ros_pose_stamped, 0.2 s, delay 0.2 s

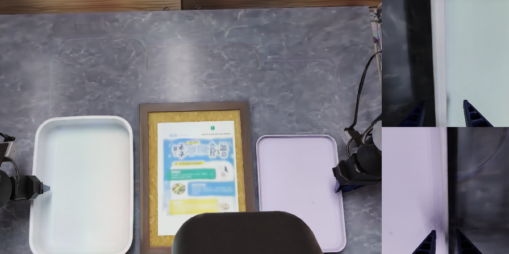R 223 -363 19, -25 22 -94, -1 -97 -22, 21. L 252 407 48, 15 -28 -95, 0 -96 28, 40. Camera 132 30 1123, 24 -1 -97, -4 -100 0
right_pose: {position: {x: 0.2226, y: -0.3634, z: 0.0190}, orientation: {x: -0.986, y: -0.009, z: 0.126, w: 0.113}}
right_gripper: {position: 0.0214}
left_pose: {position: {x: 0.2515, y: 0.4075, z: 0.0485}, orientation: {x: 0.987, y: 0.008, z: 0.074, w: 0.143}}
left_gripper: {position: 0.0400}

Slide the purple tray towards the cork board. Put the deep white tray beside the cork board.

right_pose: {position: {x: 0.2302, y: -0.3655, z: 0.0571}, orientation: {x: -0.985, y: -0.009, z: 0.127, w: 0.113}}
right_gripper: {position: 0.0223}
left_pose: {position: {x: 0.2504, y: 0.4088, z: 0.0601}, orientation: {x: 0.987, y: 0.009, z: 0.075, w: 0.144}}
left_gripper: {position: 0.0403}
